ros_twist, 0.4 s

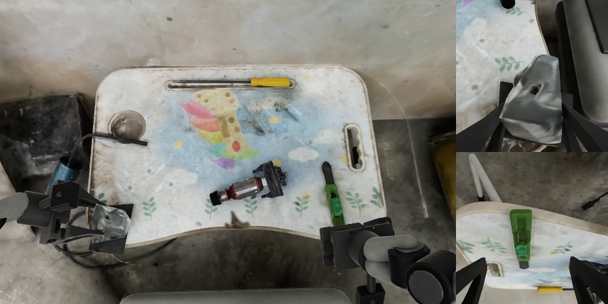R 278 -207 60, 45 6 -89, -13 99 0, 78. L 318 248 52, -6 -82 -57, -100 1 9, 51. Camera 126 28 894, 35 -3 -94, -4 -100 2

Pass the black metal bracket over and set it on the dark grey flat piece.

right_twist: {linear: {x: 0.000, y: -0.004, z: -0.002}, angular: {x: 0.01, y: -0.02, z: -0.02}}
right_gripper: {position: 0.080}
left_twist: {linear: {x: -0.002, y: 0.001, z: 0.001}, angular: {x: 0.00, y: 0.01, z: 0.02}}
left_gripper: {position: 0.010}
